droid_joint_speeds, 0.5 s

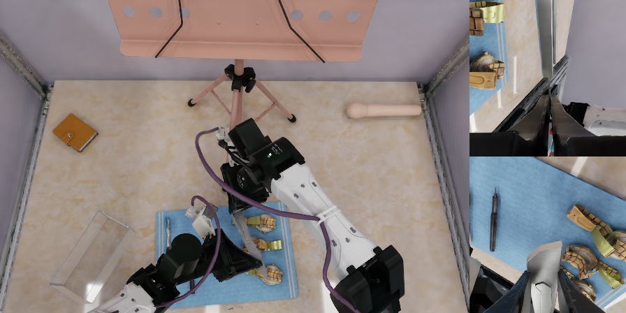R joints 32 130 122 -68 -19 13, 360 -5 127, 2 41 -91, 35 -86 -38, 25. L joints -42 96 36 33 24 -79, 240 -45 117, 34 -85 -40, 15 -37 92, 2. Camera 148 -6 929, 38 0 -92, 0 -100 -1

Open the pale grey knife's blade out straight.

[0.00, -0.01, -0.01, 0.03, 0.00, 0.00, 0.85, -0.01, 0.00, 0.00, 0.00, 0.00, -0.01, 1.00]
